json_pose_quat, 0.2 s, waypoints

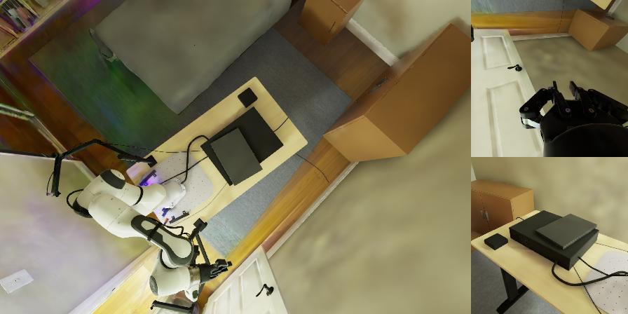R 501 210 434, 51 57 -65, -31 82 48, 34. Camera 194 489 1452, -8 6 -99, 60 80 0
{"arm": {"position": [0.501, 0.210, 0.434], "rotation": [0.306, -0.071, 0.904, 0.289], "gripper": 0.034}}

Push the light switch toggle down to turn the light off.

{"arm": {"position": [0.508, 0.090, 0.503], "rotation": [0.397, 0.095, 0.835, 0.370]}}
